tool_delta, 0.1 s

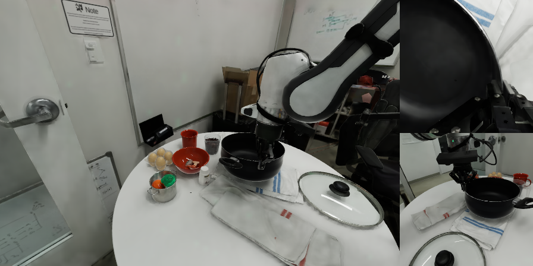R 207 354 453, 1 100 -1, -3 -1 -100, 3. Camera 480, 0 46 89, 100 -1 0

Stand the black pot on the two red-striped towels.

R501501481501499501497
